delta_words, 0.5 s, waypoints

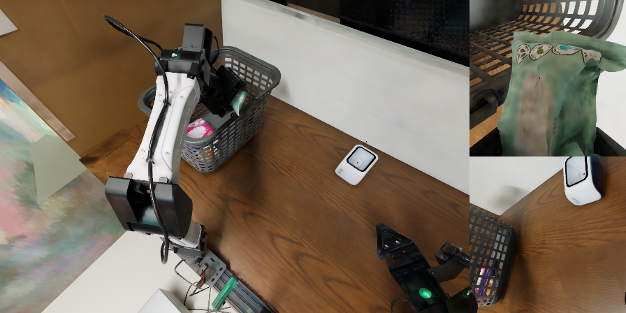R 352 531 130, 1 39 92, 64 71 -30, 97. L 6 414 474, 54 70 47, 58 -71 39, 58. Camera 755, 0 83 56, 100 0 0

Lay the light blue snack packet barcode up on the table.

R left 16 up 27 away 24 tipaway 2 ccw 5 tipleft 12 L right 66 up 13 near 48 cw 9 tipright 13 close 5
